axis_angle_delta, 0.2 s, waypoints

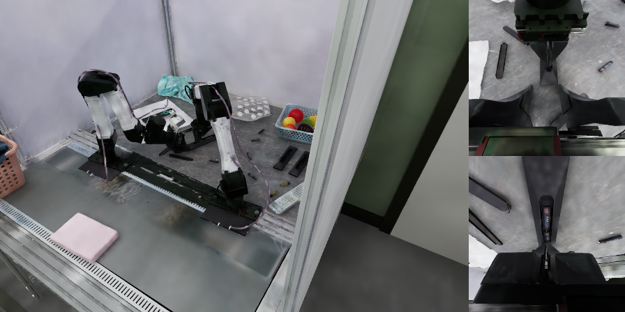R 285 21 27, 3 -2 -100, -50 -87 1, 0. L 226 62 24, 80 -46 -40, -50 -87 -1, 61. Camera -712 -644 902, 70 33 -64, 43 -90 0

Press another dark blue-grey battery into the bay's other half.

right position: -0.3 -0.6 -1.4; rotation: -0.80 0.60 0.00 2.1
left position: 1.9 2.3 4.7; rotation: -0.75 -0.21 0.62 7.5; gripper: 6.2
